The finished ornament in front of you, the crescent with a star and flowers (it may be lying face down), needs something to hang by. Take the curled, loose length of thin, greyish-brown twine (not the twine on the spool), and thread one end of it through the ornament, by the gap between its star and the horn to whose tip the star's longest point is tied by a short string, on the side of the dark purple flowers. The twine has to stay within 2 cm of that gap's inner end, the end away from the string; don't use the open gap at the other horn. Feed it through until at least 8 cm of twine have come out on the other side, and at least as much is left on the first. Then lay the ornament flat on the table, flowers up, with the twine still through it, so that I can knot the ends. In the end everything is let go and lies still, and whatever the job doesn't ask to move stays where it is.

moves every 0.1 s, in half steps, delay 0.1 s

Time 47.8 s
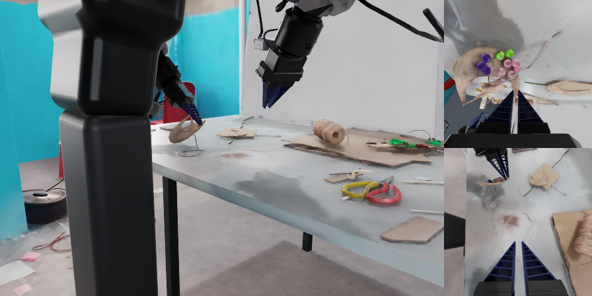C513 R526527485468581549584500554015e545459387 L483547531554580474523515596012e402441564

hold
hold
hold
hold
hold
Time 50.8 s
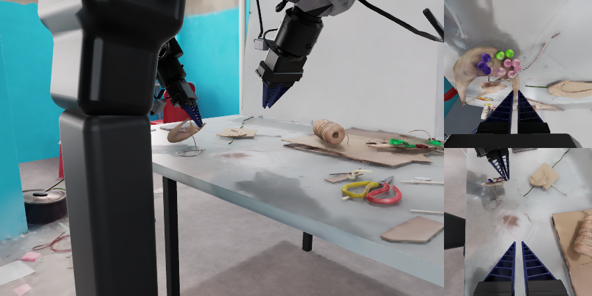C513 R526527485468581549584500554015e545459387 L483549532545587477529510595012e390461560

L506510499521510513490
L506508499519508511490
L503506500514506508490
L502506497514504508490
L500510500517504510490
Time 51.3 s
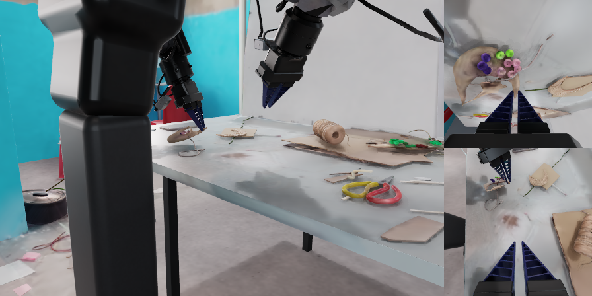C513 R526527485468581549584500554015e545459387 L484551532533594492535496594012e399466561

L504506495512504507490
L503504500509502504490
L500504500508502503490
hold
hold
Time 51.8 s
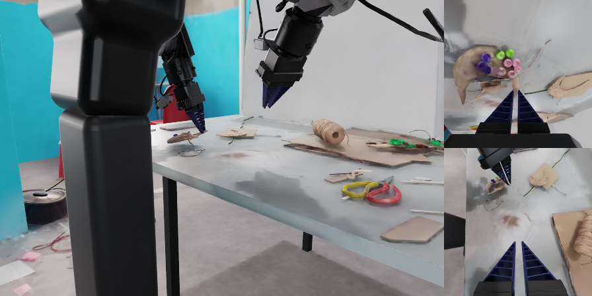C513 R526527485468581549584500554015e545459387 L484553532529596498537490592012e404468561

hold
hold
L499502502505498504490
L499504502508498506490
L501508498514500508490
L499512502517498510490
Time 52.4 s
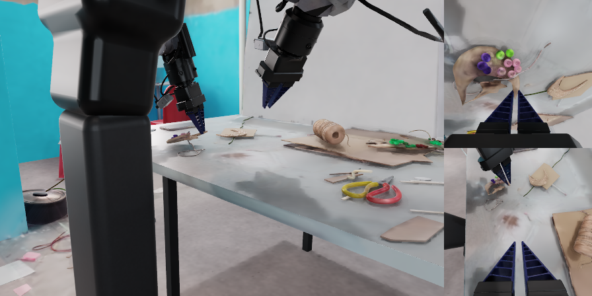C513 R526527485468581549584500554015e545459387 L484553532526596503536487592012e407470561

L497512498516496512490
L497510500515494511490
L499508502511494508490
L498510503511494508490
L496512505513492509490
